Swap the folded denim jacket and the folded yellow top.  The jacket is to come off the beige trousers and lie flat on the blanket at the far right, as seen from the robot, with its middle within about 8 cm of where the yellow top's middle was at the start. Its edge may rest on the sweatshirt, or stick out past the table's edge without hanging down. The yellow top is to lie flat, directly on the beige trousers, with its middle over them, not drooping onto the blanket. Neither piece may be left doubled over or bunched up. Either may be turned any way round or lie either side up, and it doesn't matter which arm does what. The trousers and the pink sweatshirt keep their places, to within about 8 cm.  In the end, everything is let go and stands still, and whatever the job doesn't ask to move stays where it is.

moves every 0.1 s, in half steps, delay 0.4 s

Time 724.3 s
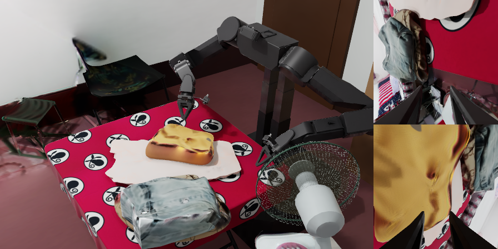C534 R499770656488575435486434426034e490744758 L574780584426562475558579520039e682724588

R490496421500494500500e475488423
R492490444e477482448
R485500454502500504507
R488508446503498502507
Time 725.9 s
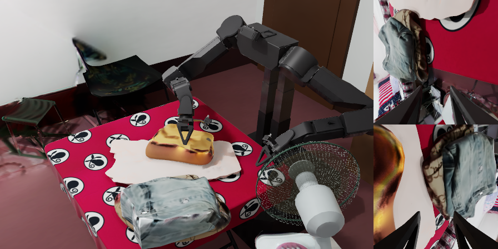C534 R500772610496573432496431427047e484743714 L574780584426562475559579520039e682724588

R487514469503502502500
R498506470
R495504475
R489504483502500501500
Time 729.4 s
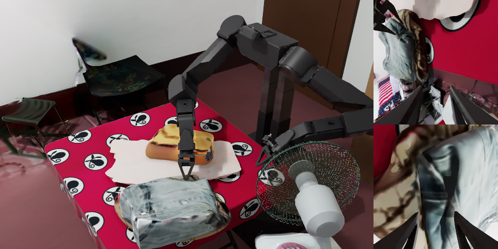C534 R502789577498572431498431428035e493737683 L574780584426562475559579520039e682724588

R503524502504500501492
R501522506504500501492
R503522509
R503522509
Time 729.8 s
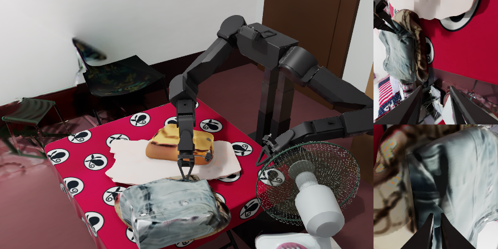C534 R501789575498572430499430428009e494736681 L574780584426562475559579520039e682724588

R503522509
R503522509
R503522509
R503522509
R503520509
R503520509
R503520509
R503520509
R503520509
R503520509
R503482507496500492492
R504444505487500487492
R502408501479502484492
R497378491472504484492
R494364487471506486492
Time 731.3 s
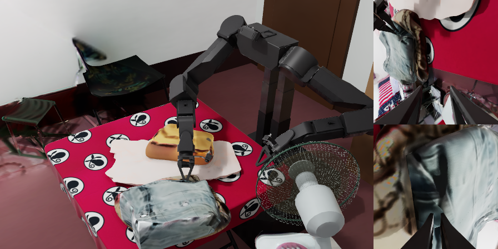C534 R501789574498572430500430428009e493736682 L574780584426562475559579520039e682724588

R492362487473508487492
R477354487471512486492
R463346487471516486492
R446344491471522486492
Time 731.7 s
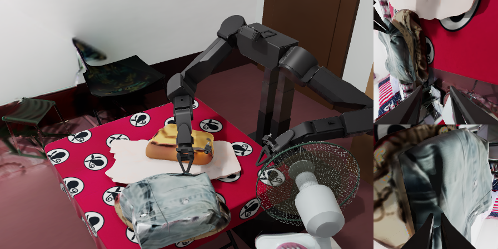C534 R502776575503565424490425435009e491737686 L574780584426562475559579520039e682724588

R438344492474526485492
R434348494475528483492
R433344492474528485492
R462384492479516491492
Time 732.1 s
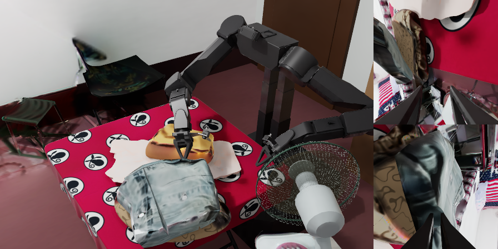C534 R497756574501556417474420446009e489736688 L574780584426562475559579520039e682724588

R492424490485504497492
R507456493489498498492
R506460494489498498492
R506460494489498498492
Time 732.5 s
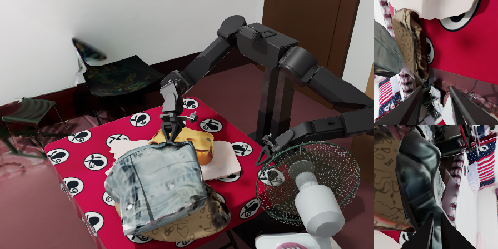C534 R484738574489549414458419459009e488735689 L574780584426562475559579520039e682724588

R505462496489498498492
R508466496491498499492
R508472496493498500492
R507478497
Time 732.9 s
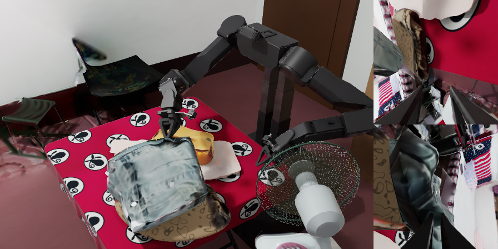C534 R484737574488548413458418460009e488734688 L574780584426562475559579520039e682724588

R504484498
R501490498
R500496500
hold
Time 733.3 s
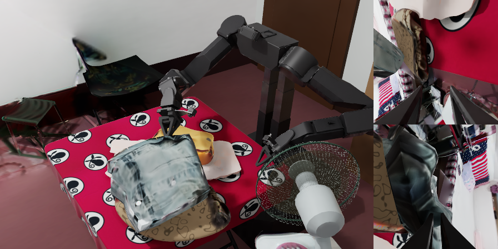C534 R485734574490546412457418462009e488734688 L574780584426562475559579520039e682724588

hold
hold
hold
R483474493499510497492
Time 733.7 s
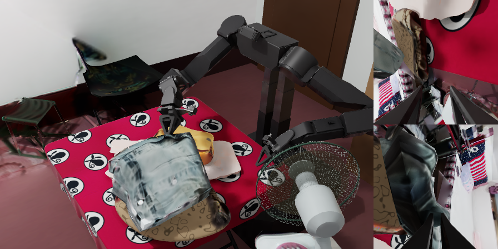C534 R485733573490545411458417463009e488733688 L574780584426562475559579520039e682724588

R467450488499520494492
R457432481496524495492
R467458488498514496492
R466468494499514494492
R455468496500522493492
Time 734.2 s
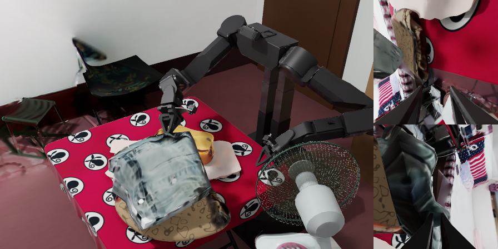C534 R483728572484545412454418466009e488732686 L574780584426562475559579520039e682724588

R447448493497524493492e490456486
R465458496496514495492e486458496
R456462502499516502492
R441474509504522498492
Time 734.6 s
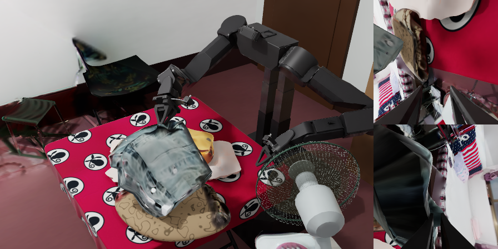C534 R476719571474543414448418474009e488727682 L574780584426562475559579520039e682724588

R434468509502524494492
R427458512498524496492
R432458515497520498492e484458506
R445476514499516497492e483466511
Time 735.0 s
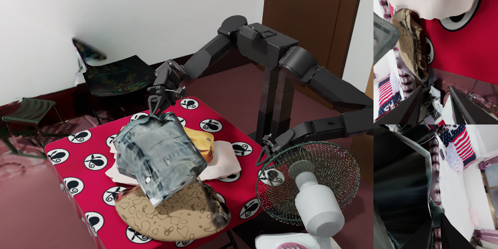C534 R469709571466542416443419483009e487721680 L574780584426562475559579520039e682724588

R439494527503514499492
R420512540504518501492
R427518538503516499492 Le497492493
R431516543503512499492 Le497492493
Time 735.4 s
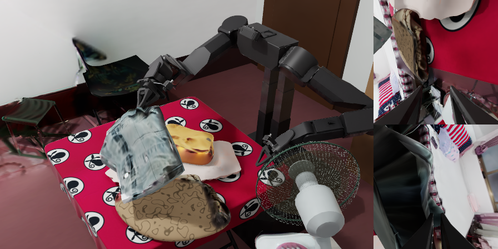C534 R459700572457540419439421494009e485716680 L574780584426562475559579520039e682724588

R433512547502512501492
R426512554502514501492 L503504502
R438512545503512499492
R438516550503510499492 L502504501
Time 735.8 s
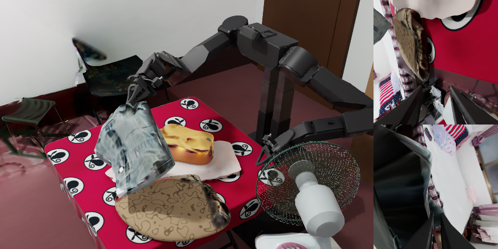C534 R449701578451540422438421498009e483714684 L574779584425561474558579519039e682723588

R438518553503510499492 L502504501
R430518562503512499492
R442516550503510499492
R444514552503508499492
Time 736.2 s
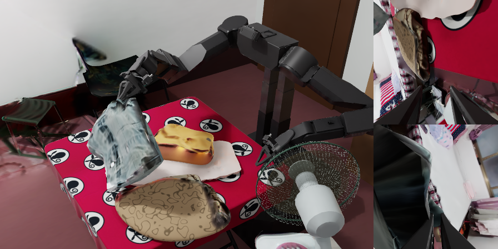C534 R440702585448540425439421501009e480714690 L574780584425561475558579519039e682723587

R443516553503506499492
R433518561503508499492
R439518555503510499492
R436520560504512498492
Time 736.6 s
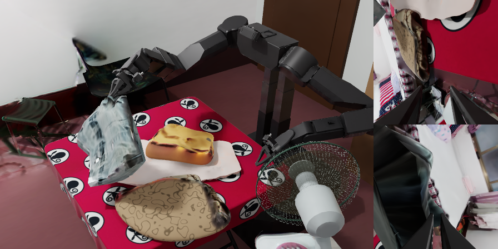C534 R431703593445540427439421503009e477715696 L574780584425561475558579520039e682723587

R438518560503508499492
R434520567503506499492
R443518556503508499492
R439520563504510498492
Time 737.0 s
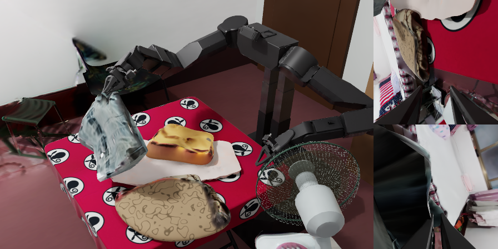C534 R423704601443540428439421504009e475714702 L574780584425561475558579520039e682723587

R443518560 Le497492493
R436516568 Le496490492
R444512559504508501492
R439508565504508501492
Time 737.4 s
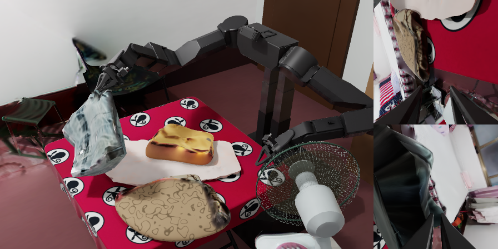C534 R415706610443541429439421505009e473714708 L574780584425561475558579520039e682722587

R443504563
R436504570503506502492
R444508562506510502492
R445514564504508501492
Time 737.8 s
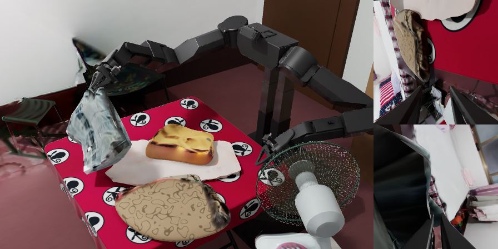C534 R408709618444541428437422504009e472713714 L574780584425561475558579519039e681722586

R447514561
R438512572504506501492
R445508564506508502492
R444510569506508499492
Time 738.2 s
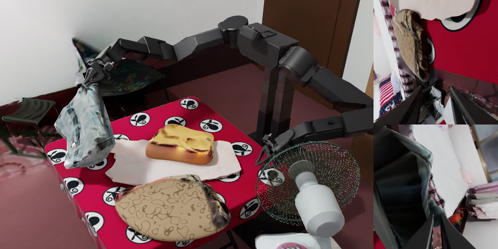C534 R400710627443540428438422505009e471710720 L574780584425561475558579520039e681722586

R447514565504504501492
R437516576504508501492
R447514568506510499492
R448520571506510499492
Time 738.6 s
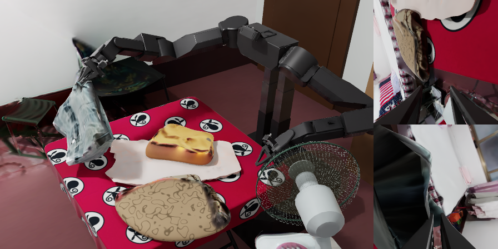C534 R392711635444540428438422505009e470707724 L574780584425561475558579520039e681722586

R450524568
R453522563503506499492
R463534559506508499492
R474544550506508499492
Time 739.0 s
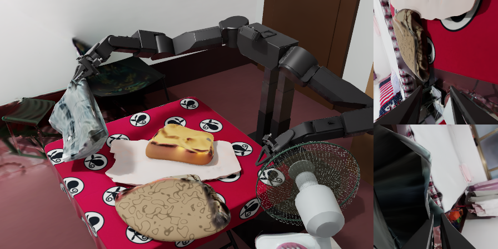C534 R385714644443540428438421505009e470703726 L574780584425561475558579520039e681722586

R494564542504504501492
R511586541504500498492 Le497492493
R534566554503494499492 Le497492493
R550548558504492498492
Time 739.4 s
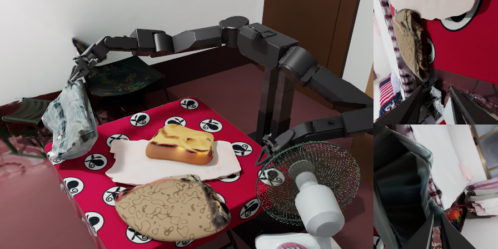C534 R380717650442539429439421506009e470703729 L574780584425561475558579520039e681721586

R545528540504492501492
R546510536502490504492 L486494522501502498500
R555492537498488506492 L472490542501506496500
R560496550499488504492 L449472558502512501500
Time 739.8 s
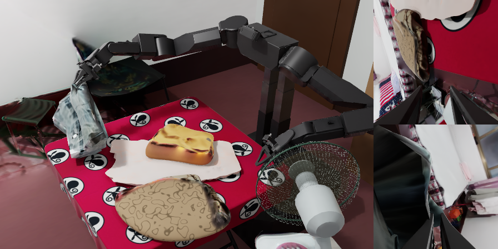C534 R385729658444541428438421503009e472711738 L574780584425561475558579519039e680721585

R530504552502496504492 L456468540501510506500
R529504551504496505492 L459474543504508505500
R544504549504492505492 L462484549503506499500
R559512556504488505492 L447472558504510505500
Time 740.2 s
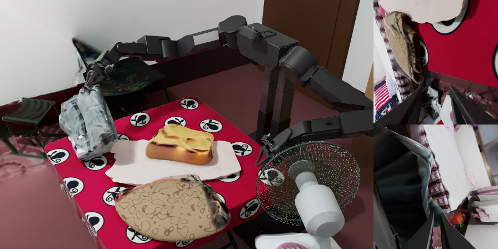C534 R397731663451541423439421497009e475718750 L572781589430567477565574518039e677724583

R532510546504496505492 L461476544506508506500
R529516543505496503492 L464476536501506506500
R538522544505492503492 L464482543500508500500
R550538558508490503492 L449476558504510505500e441558494
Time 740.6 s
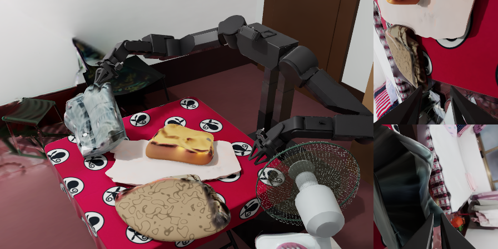C534 R406732670455541421441419492009e479720761 L567780597431570482568571516039e671731582

R527530549508496503492 L464478539503508507500e460534492
R526542544511498502492 L471484536502508504500
R532552546511496502492 L469488539500508500500
R544566556513492502492 L454480551504510505500
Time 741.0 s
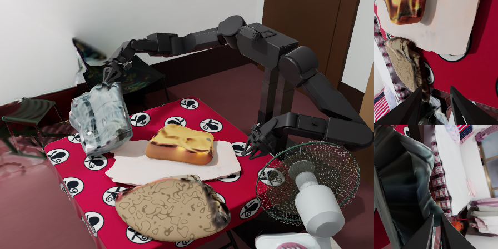C534 R414735676459540418444418488009e484720770 L562779604433572484571569515039e664740581

R529558543514496500492 L467480535504508505500
R526566537514496500492 L472486532501508503500
R529576543515494503492 L472490539500508500500
R538598554522492500492 L461488551505508503500
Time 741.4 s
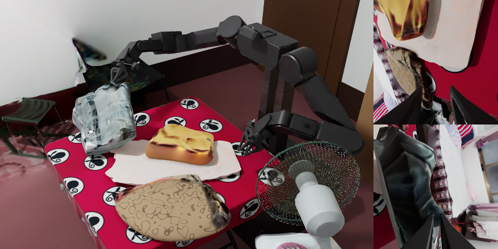C534 R421739682463539416448416484009e489720778 L558779611434574488574567512039e656747581

R535604552523494498492 L463492548503510502500
R530614544523496498492 L468496544503510499500
R531630547526496498492 L468498541503508499500
R525616541524498492492 L475496527
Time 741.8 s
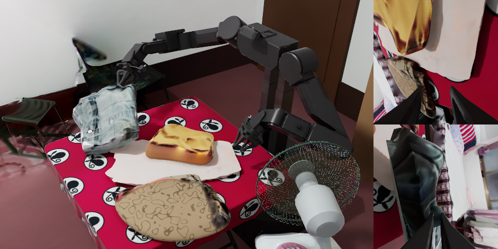C534 R427744686466540415454414478009e493719784 L554778618436576492576565508039e647754582

R500500500500500500492 L500500500500500500500
R500500500500500500492 L500500500500500500500
R481458492496496514492 L497498501
R487490506 L494496501
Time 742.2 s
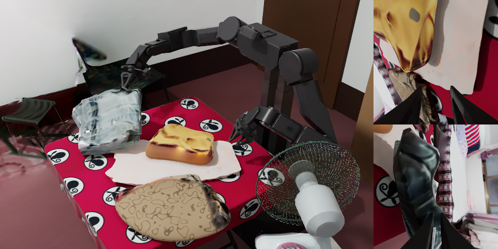C534 R430747688467539414462411474009e495718787 L550779625437578496577563505039e640759584

R489506512 L496496499
R491510513 L496496499
R489510512 L496496499
R497522529507504493492 L489500512500502500500
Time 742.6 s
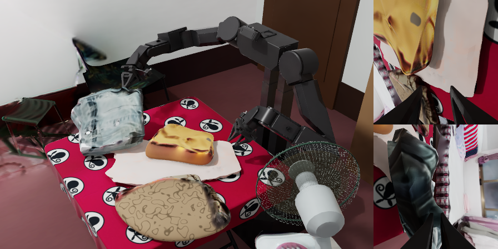C534 R431747686468540414462411473009e495718786 L551779625437578496577563505039e639760584

R504534548512506486492 L487506527499506497500
R512546558514504486492 L481508540503508499500
R511550563517504489492 L476506539502508501500
R513556559516502494492 L479508534498508499500
R516562559516500498492 L477506535500508500500
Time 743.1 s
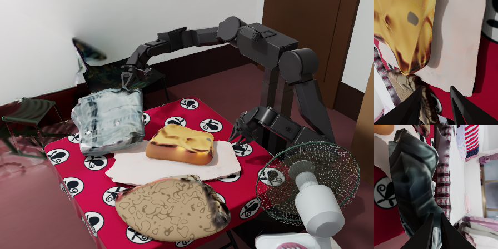C534 R431748688470542414458413472009e495717788 L551781627439579496579561503039e637761585

R516572559518496502492 L477504535503508499500
R516576559517494504492 L478506536501508498500
R512582551518496502492 L477506535501508498500
R509590547519496501492 L477506538501508498500e455508503
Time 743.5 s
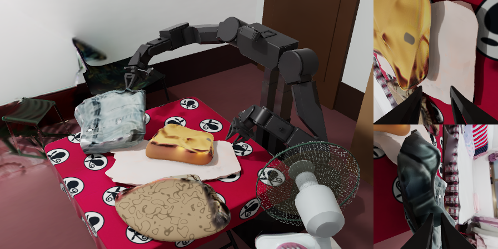C534 R435755696472547416456416467009e498714791 L548783634440580500580560499039e631766588

R502586537516498501492 L483502522e466498494
R497580534517502499492 L489496509
R497570527516502498492 L492494502
R497560522513502499492 L493494503
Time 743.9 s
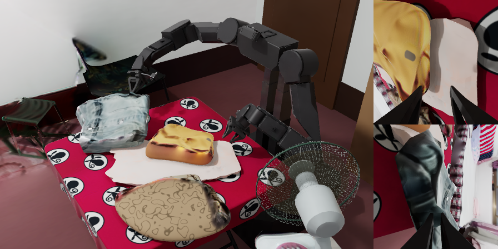C534 R438765701475551418464416459009e499713793 L546786640443582503582557495039e625768591

R497552522512502501492 L492494502
R498548521512502501492 L492494502
R500544522510502499492 L494494501
R498542521508502498492 L498496503
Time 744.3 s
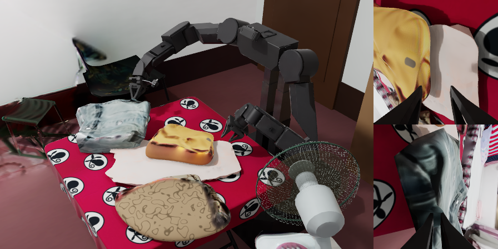C534 R438774703476556421466419453009e499715792 L545786641443582503582557494039e623768590

R500544522509502497492 Le496494492
R500544522511504498492 Le495492489
R499540519510504499492
R499532519508502498492 L503502495
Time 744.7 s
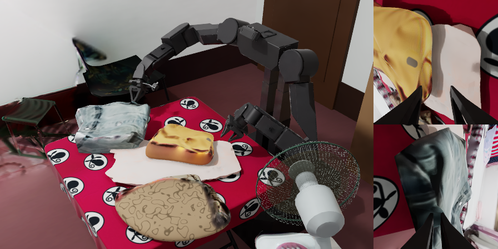C534 R438777704475557422469419451009e499717791 L545786641443582504582557494039e622768590

R501528520507502497492
R498526521507504497492
R498524521507502497492
R501524520507502497492
